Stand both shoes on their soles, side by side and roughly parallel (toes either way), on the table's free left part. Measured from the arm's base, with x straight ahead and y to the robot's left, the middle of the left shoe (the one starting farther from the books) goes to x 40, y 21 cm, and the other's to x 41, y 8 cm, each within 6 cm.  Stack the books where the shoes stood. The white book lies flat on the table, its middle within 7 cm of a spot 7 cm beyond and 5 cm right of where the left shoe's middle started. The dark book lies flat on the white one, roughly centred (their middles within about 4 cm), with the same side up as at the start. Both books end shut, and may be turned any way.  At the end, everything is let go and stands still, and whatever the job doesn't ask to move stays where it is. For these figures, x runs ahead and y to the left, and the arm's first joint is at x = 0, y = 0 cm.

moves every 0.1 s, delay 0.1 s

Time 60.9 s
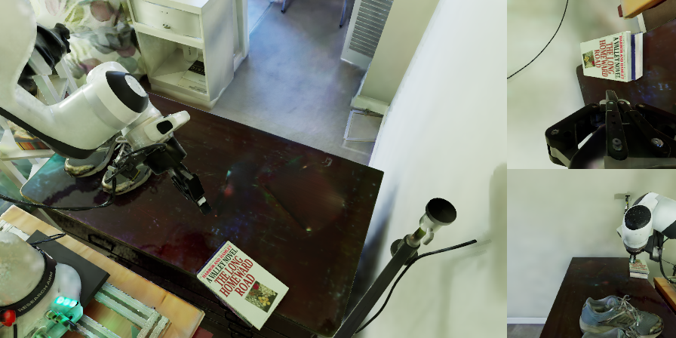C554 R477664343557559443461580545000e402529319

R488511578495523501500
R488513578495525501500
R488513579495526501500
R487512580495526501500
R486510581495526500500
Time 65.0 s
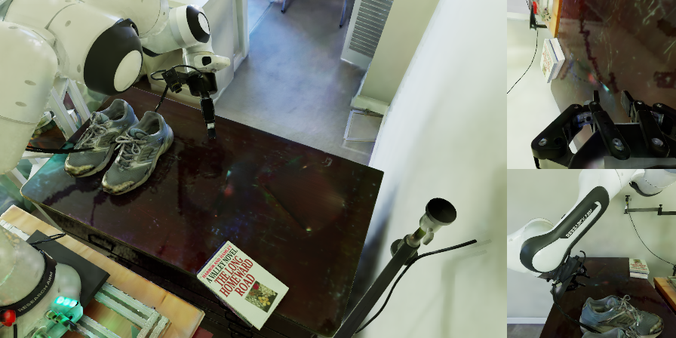C554 R473684408518558420490582557038e431579368

R524487419511486508493
R520495409512484509490
R517497403513483510500
R514496402513482510492
R513495403514482509500
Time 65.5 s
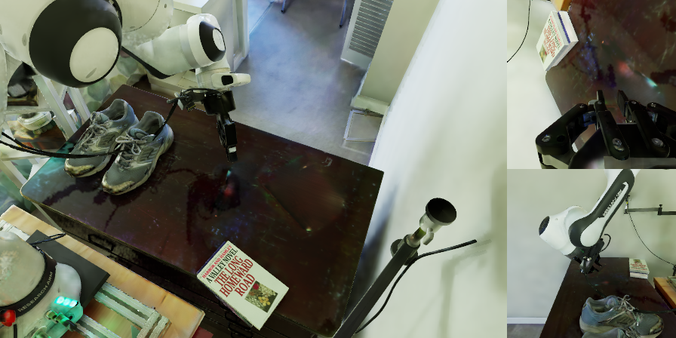C554 R489680382523568431474573564026e434555347

R511494406514482509493
R511495407514482508495
R511495409514483508492
R510496411514483508495
R510496413514483508493
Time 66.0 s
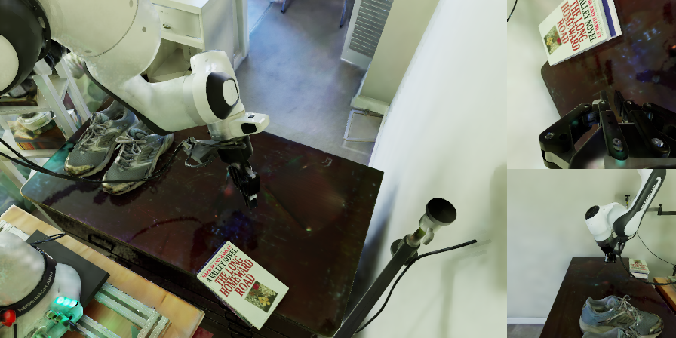C554 R502680349527580447455559567015e429539325

R510497416514483508500
R510497419514483508493
R511498423514483508500
R512498427514483507493
R513499430513484507500
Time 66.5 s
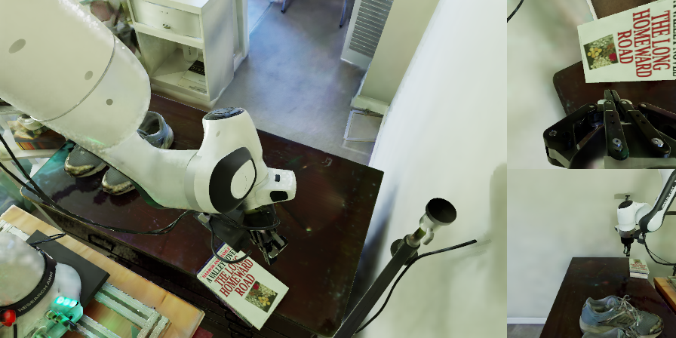C554 R511680319526589463439545565005e425534310

R509506442512487505495
R507514454510490504500
R504525471508493502500
R503532483506496502500
R502531494505497501500e528516499
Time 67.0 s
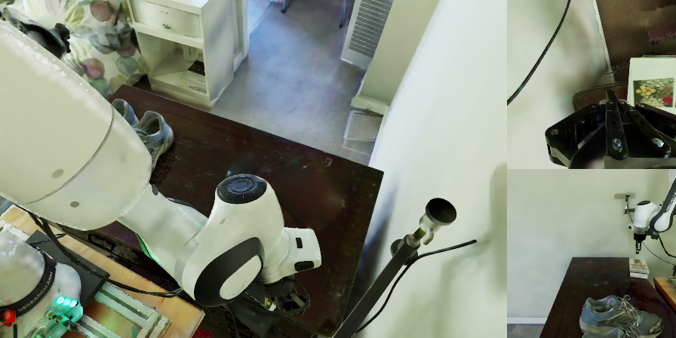C554 R517683292524594476427534560000e429536300

R502528501504497500500e525515503
R501518504503498499500
R500510507503498499500
R500503507503499498500
R499499506503499498500
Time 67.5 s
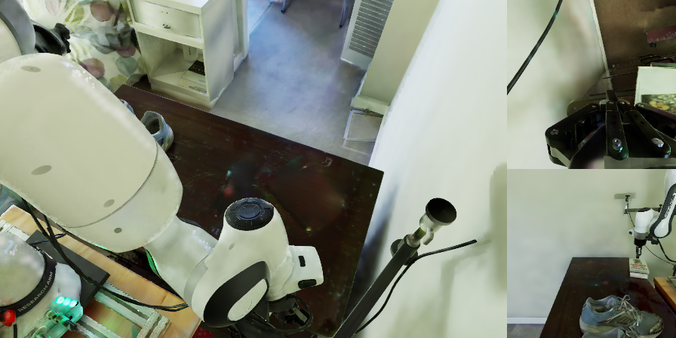C554 R518692290522595478425531559000e437541301

R498498506503500498500
R497498506503500498500
R496499505
R495500504
R494500503
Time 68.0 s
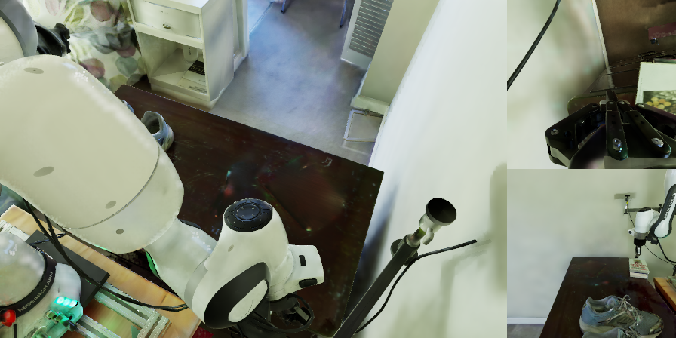C554 R519691291524595480426531559000e437541301

R496499502
R498498501
R499498500
R500497500
R500497500
R499497500
R499498500
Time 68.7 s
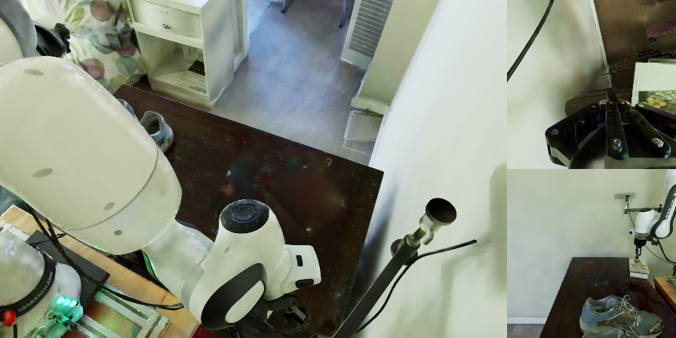C554 R518692292524595481426531560000e437541301

hold
hold
hold
hold
R495500503
R489500508
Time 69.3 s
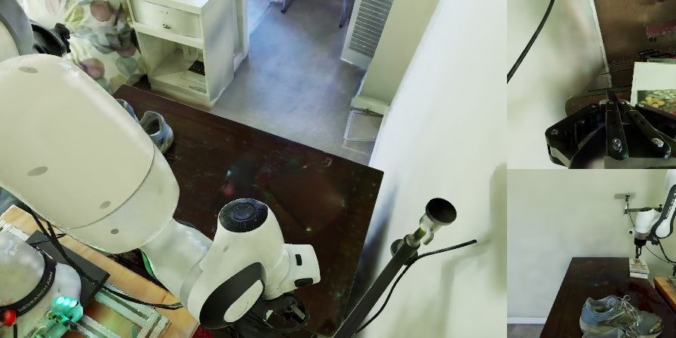C554 R518691292524595481426531560000e436540301

R484500512
R482499514
R481498514
R481498514
R480499514
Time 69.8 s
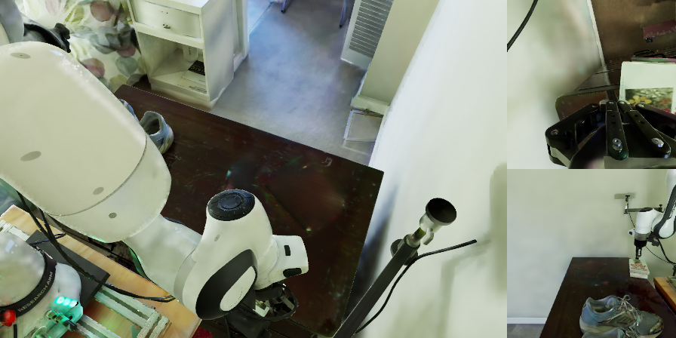C554 R513691296525595481426531559000e434539302

R480500514
R484501510
R489502506
R492503503
R494504501
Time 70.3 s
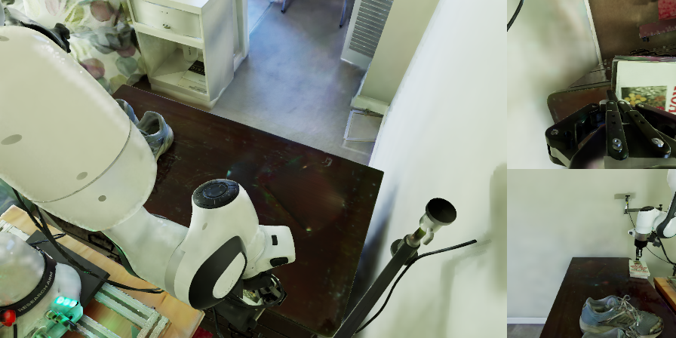C554 R508690300525595481426532560000e431537304

R495504500
R496504500
R496504500
R496504500
R493504502502500504500
R490505505504500506500
R488505506505499508500
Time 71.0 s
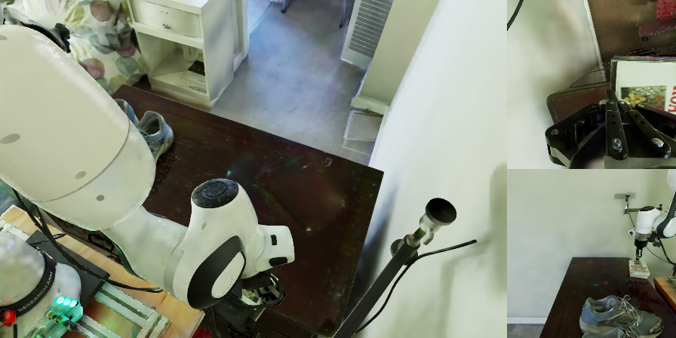C554 R508690300524595481426531560000e431537304

R487505507506499509500
R488505506504498507500
R490505505503498505500
R492505503502498504500
R493505503501499503500
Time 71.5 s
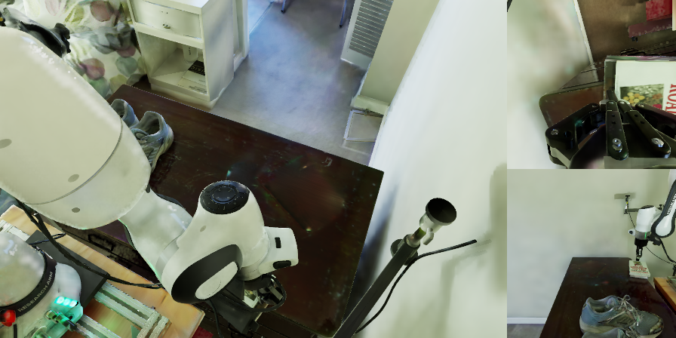C554 R506690302519597486425524562000e429536302

R494492501501499503500
R496479500501499503500
R494468502499499501500
R494458503497499497500
R486462509493499492514
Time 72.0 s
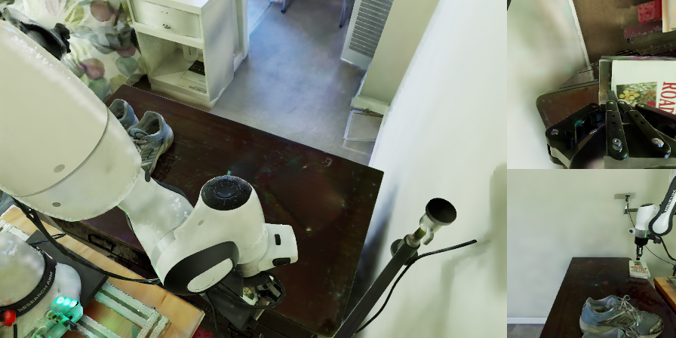C554 R505688303516598487424521562000e427535302

R477471515490499487510
R466483525486500483518
R459490532484501479509
R457493537482501476518
R456493541481501472510e468493524
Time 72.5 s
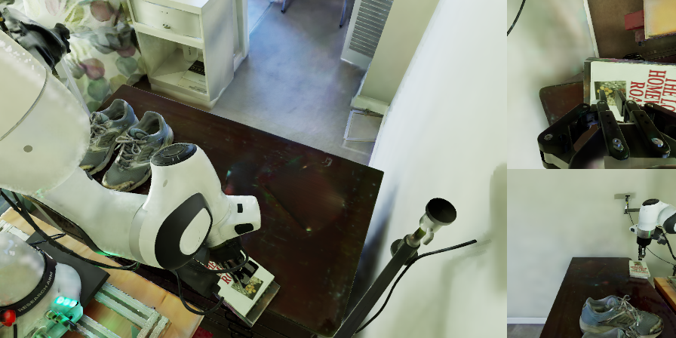C554 R495681308527593476426536557020e415530304

R456492544480500469520e473495529
R456491546480500468511
R461490544482499470518
R466491540484498474510
R476496530489500482511
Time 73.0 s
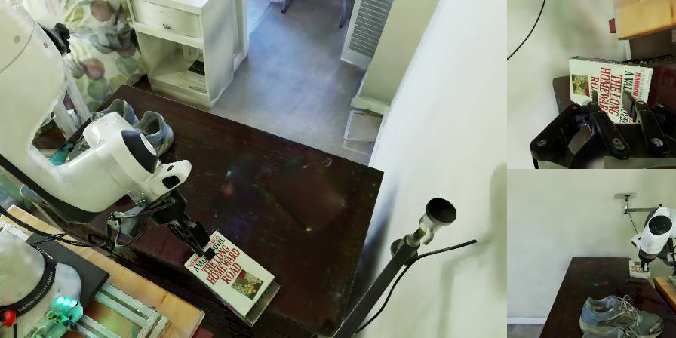C554 R475681324557569454446573542045e408529315

R481501524492501488500
R490505515495503495500
R497505511497503499500
R501505510499503501500
R502503509500503501500
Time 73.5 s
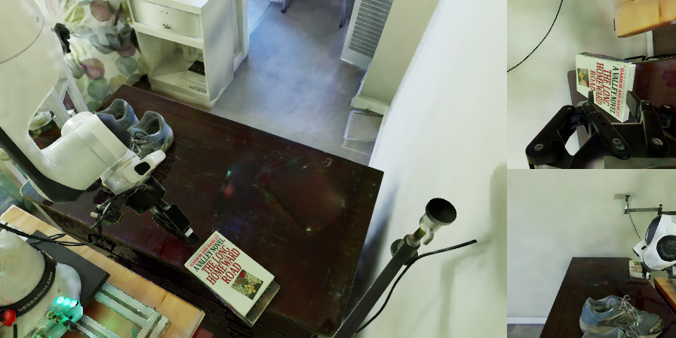C554 R468681329567555450457583534052e411531322

R501502508
R501502508
R500502507
R500502505
R500502502
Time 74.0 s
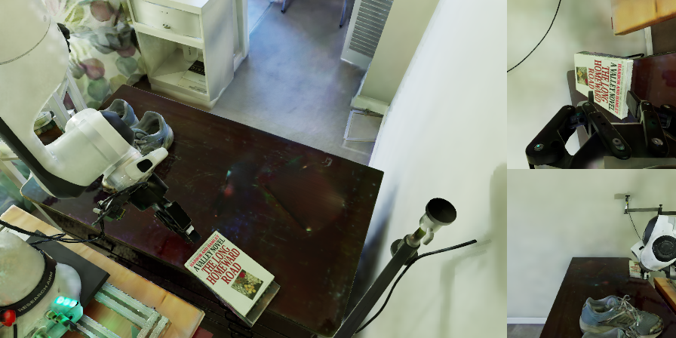C554 R469681331566555449457583535052e412532323

hold
R501500498
R501499498
R501498499
hold
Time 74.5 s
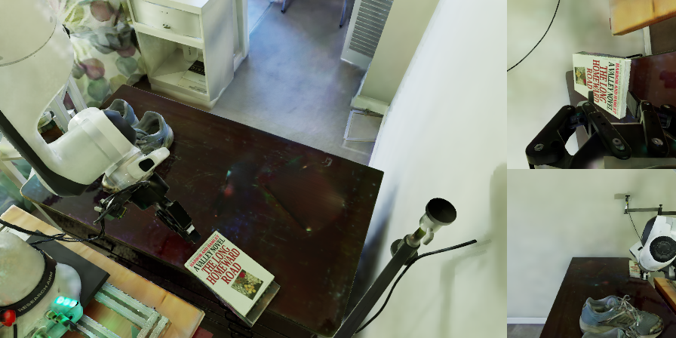C554 R469682331565556448457583535052e414533324

hold
hold
R501509499
R503519498
R504529498
R506537498
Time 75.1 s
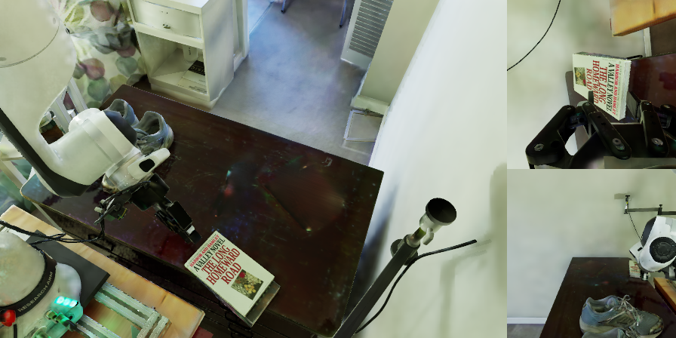C554 R469683331565555448456583534052e416533324

R508538496
R509536494
R513527491
R516519489
R518512488
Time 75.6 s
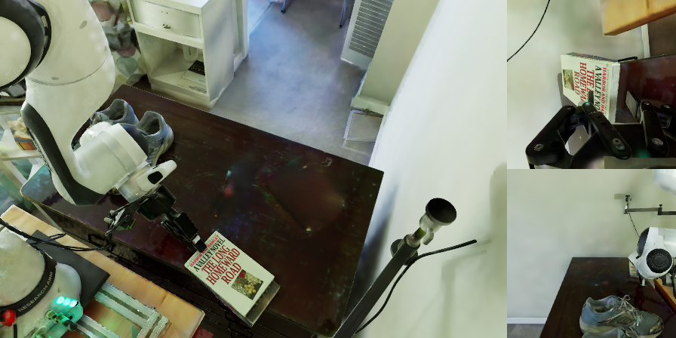C554 R471692329564556447456583533052e428540328

R518508487
R513506491
R507506495
R503507499
R502507500
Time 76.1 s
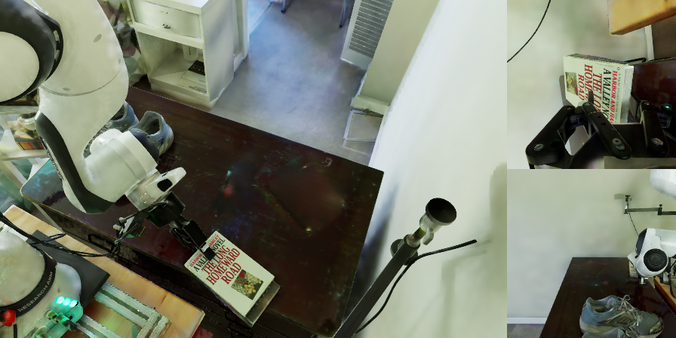C554 R476693325564555447457584534052e431541327

R502507501502499499460
R501506500502499500460
R499505501502500500460
R499503501501500500460
R499502502501500500464
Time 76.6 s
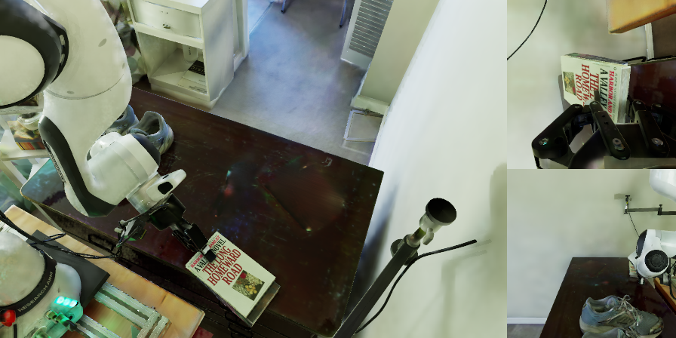C554 R476694325565555448457583534036e432542327

R499502502500500501464
R499502502500500501464
R499502502
R499502502
R499502502
R499502502
R499502502
R499502502
R499502502
R499502502
R499502502
R499502502
R499502502
R499502502
R500492500
R502483499
R504473497
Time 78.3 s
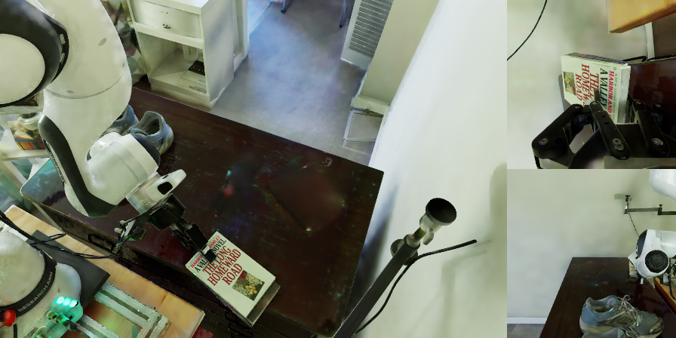C554 R477694325565555448457584535036e431541327

R505463495
R506453492
R506446488499499500466
R506440484499499499468
R506436481498499499471
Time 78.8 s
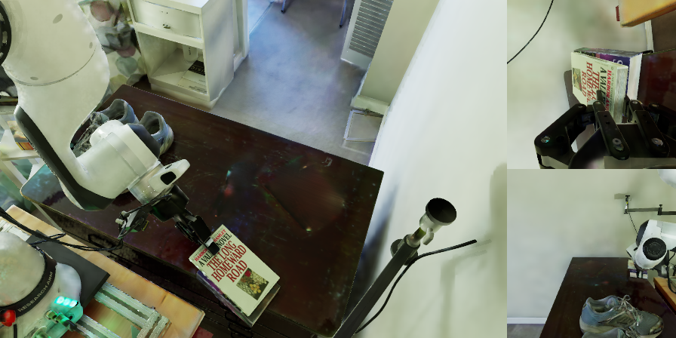C554 R479685327564557449456582536028e421535322

R504442480497500499474
R501449481497500499477
R497465483498500499481
R494479484498500500484
R495485482497501499484
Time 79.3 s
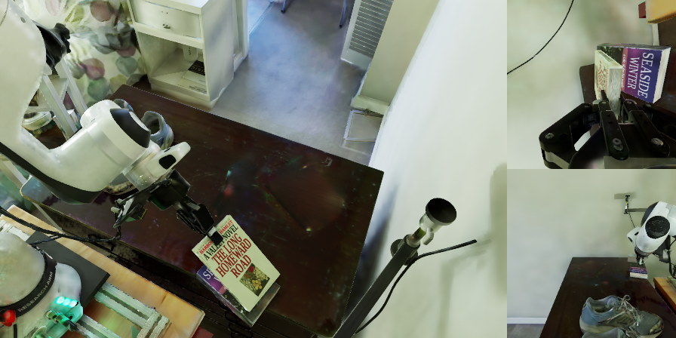C554 R482670326565558451456582537016e402528315

R496488482496502499484
R497488483496502499490
R498488483496502499490
R499488486496501499490
R500489490497501498490
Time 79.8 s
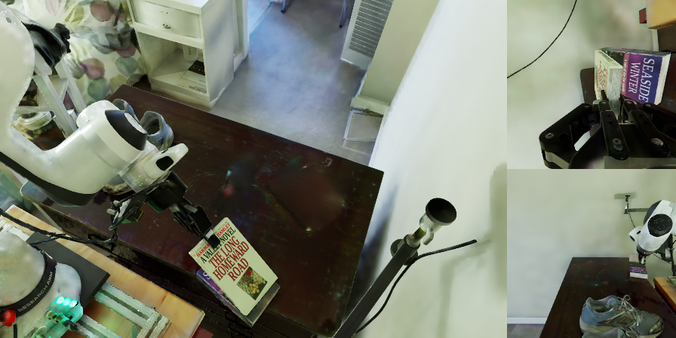C554 R481669323564558450455582536016e399528314

R500492495
R500495499
hold
hold
R501502501
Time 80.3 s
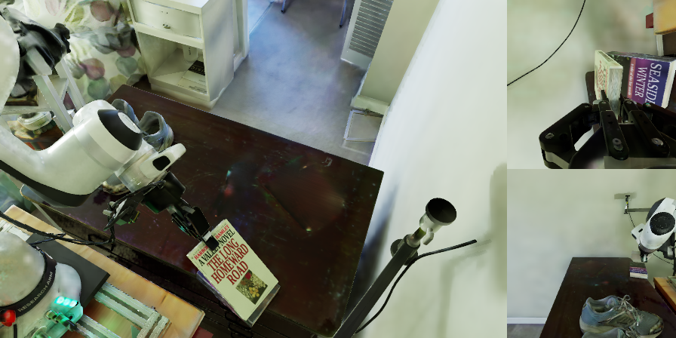C554 R481666321565555448457583535016e395527313

R501502501
R501503501
R500503501
R500503501
R501503501
R501502501
R501502501
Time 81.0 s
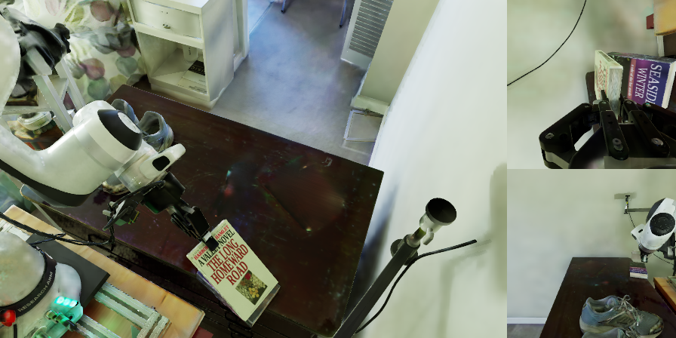C554 R481667321565555448457583534016e395527313

R502501502
R502500502
hold
hold
hold
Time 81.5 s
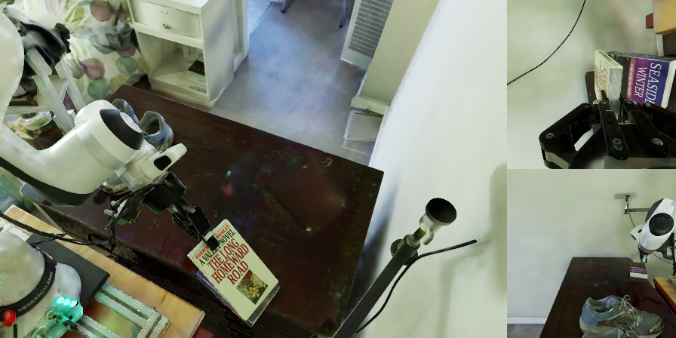C554 R481667321565555448457583534016e396527313

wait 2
R498497512500502500490
R496495524500505500490
R492493548500510501490
R490493567500512502490
R488498583500515503490
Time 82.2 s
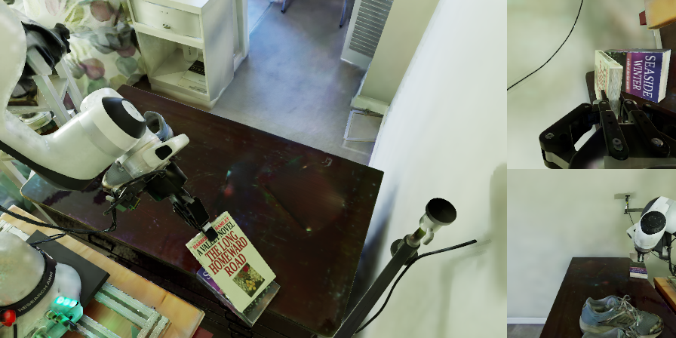C554 R480665328562555444461583539016e398528316

R487504590500517503490
R486511592499519504490
R486516592499520505490
R486520592500522505490
R486521592500523504490
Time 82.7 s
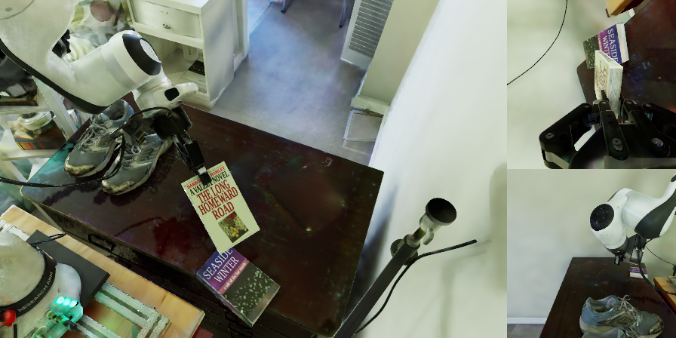C554 R475662360549557433470582548016e414535329

R487519593499523503490
R486517594499523503490
R487516588498522503490
R489515582498521502490e514573568
R493520563498516502490e505565557
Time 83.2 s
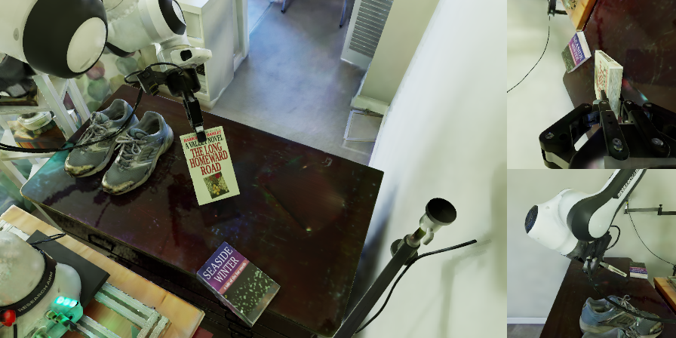C554 R469666393528559425481580556016e431554349

R495523548498512501490
R497527529498508500490
R499528517498506500490
R500528512498504499514
R499527512498502499506
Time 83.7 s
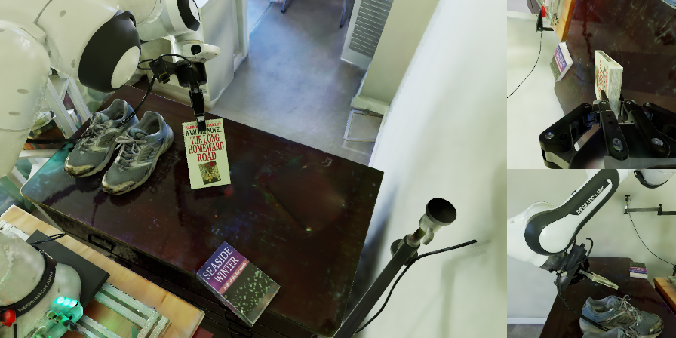C554 R467675407518560422486580558016e433571362

R499527513498501499511
R498528514
R500530512499500498509
R501532510499500498506
R503531508499499497509
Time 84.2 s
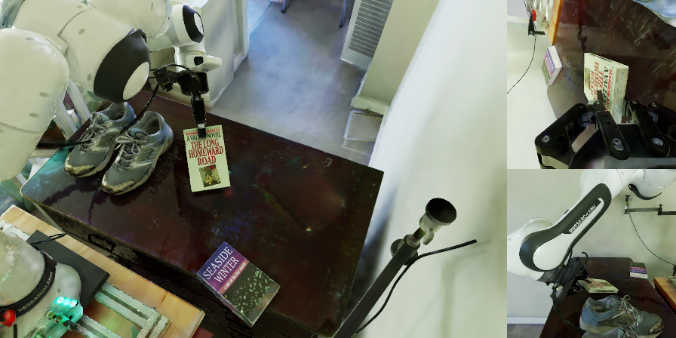C554 R466685409515559421486580558028e434579366

R505530507499499497500
R506522507500498497500
R507514507500498497500
R507506507501497497500
R508502507501497496500
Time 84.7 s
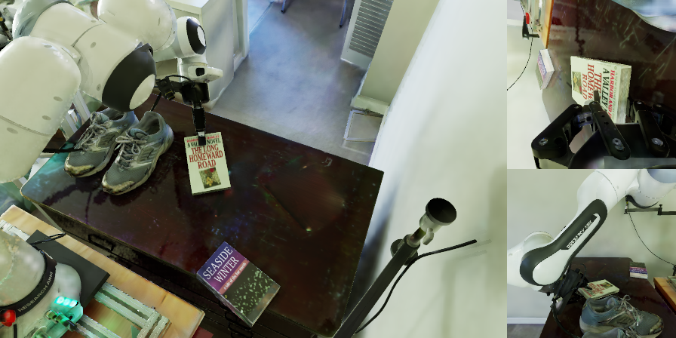C554 R465694409513558420486581557037e434586369

R507501507501497496500
R507501507501497496500
R505501505500497497500
R503501503
R502501502
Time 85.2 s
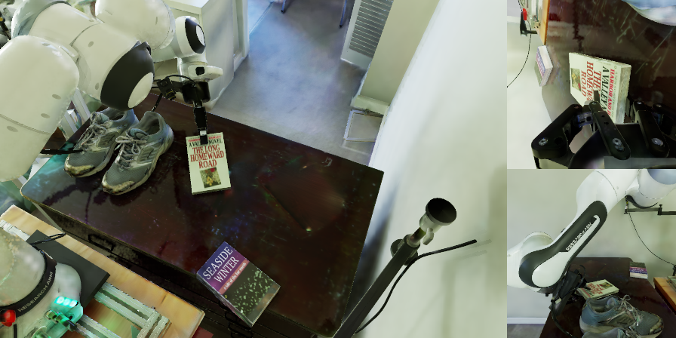C554 R466694411517558420488581557037e433587370

R502501500
hold
hold
hold
hold
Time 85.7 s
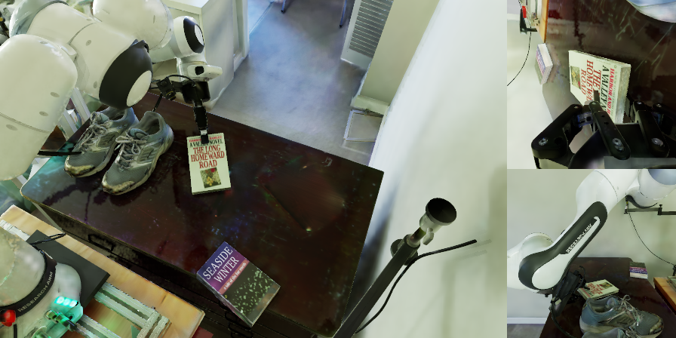C554 R467694411518558420488582557037e432587370

hold
R498501508504500502500
R496501518507500503500
R493499526510500503500
R491496529512501504500
R490484525513501505500
R492472518515502505500
